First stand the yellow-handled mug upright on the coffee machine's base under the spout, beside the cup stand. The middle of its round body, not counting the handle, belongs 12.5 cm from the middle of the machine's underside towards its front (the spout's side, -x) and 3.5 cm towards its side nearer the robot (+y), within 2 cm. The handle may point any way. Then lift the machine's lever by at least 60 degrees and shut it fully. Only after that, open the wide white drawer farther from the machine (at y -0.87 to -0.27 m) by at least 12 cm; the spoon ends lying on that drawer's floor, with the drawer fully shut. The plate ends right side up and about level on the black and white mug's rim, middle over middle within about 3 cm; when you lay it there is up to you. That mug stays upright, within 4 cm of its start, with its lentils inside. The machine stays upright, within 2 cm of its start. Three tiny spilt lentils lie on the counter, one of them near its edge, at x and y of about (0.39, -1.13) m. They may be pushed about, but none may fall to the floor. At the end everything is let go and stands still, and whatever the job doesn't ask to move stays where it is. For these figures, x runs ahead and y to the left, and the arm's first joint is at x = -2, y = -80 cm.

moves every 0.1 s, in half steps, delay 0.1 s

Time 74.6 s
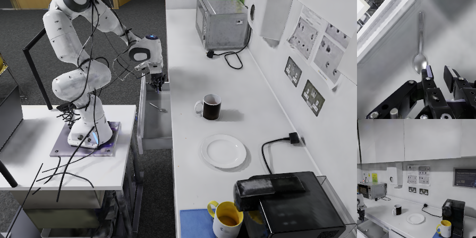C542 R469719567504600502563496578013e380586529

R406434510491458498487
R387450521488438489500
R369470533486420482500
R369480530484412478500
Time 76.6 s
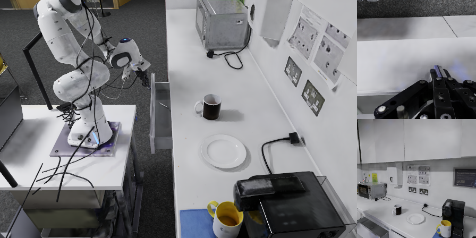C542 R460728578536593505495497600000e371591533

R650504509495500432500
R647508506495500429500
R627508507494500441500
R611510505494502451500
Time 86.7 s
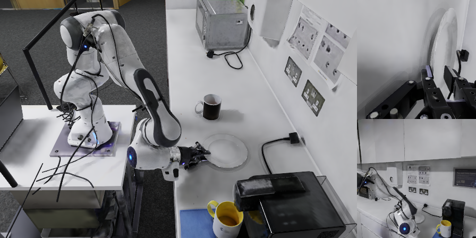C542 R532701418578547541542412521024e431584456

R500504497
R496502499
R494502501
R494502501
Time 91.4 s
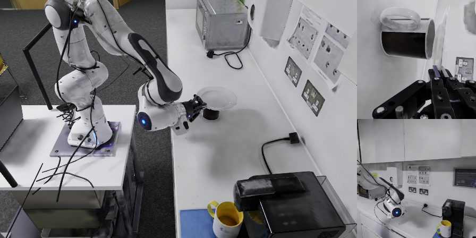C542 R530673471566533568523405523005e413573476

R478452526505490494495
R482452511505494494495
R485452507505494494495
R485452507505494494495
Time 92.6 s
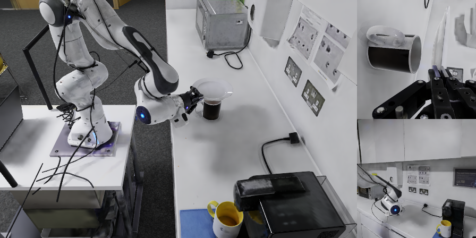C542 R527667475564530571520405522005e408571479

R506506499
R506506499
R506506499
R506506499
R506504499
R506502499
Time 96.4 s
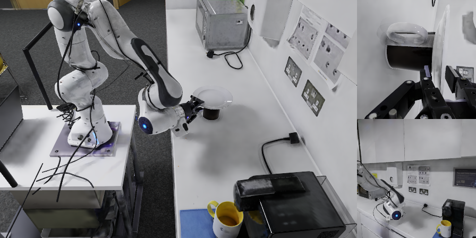C542 R528678471565530570521405521028e415573474

R428484442499496502540
R420460441502494501540
R418438442502494501540
R426434455503494502539
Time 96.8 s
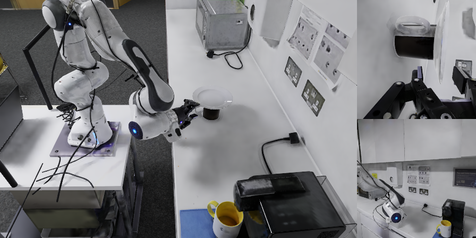C542 R520674460566530569520405522057e411572474

R437438468504494505531
R453460490502494507521
R466480505502494507512
R475494514504494508500
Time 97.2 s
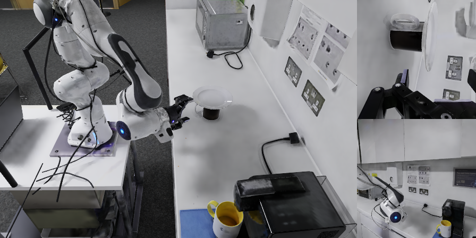C542 R515666454567530568519404523088e406571476

R478502516504494508500
R479502515504492508500
R481502513504492508500
R486498509504494505500
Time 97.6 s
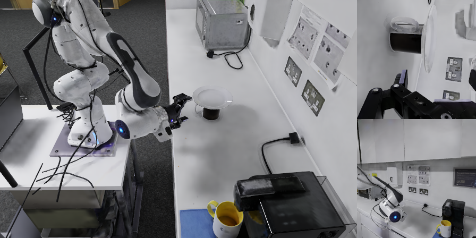C542 R513667456565530570520405522088e405571476

R490498503
R496496499
hold
hold
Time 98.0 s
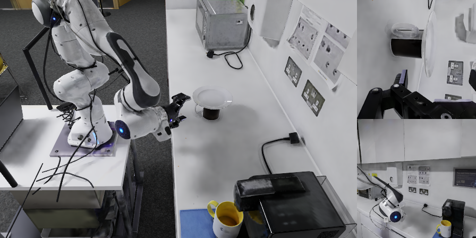C542 R512666456564530571521405521088e405571476

hold
hold
hold
hold
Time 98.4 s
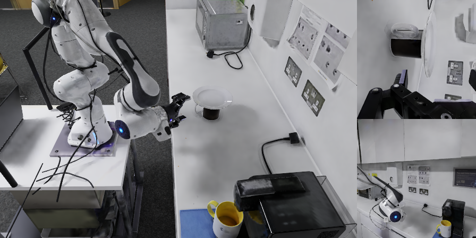C542 R512666456564530571521405521088e404571476

hold
hold
hold
hold
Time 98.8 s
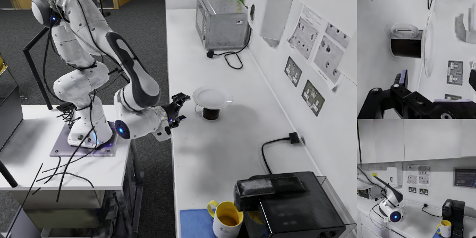C542 R512666456564530571521405521088e404571476

hold
hold
hold
hold
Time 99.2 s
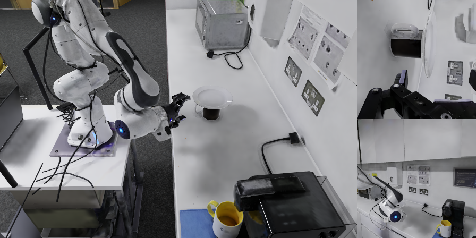C542 R512666456564530571521405521088e404571476

done
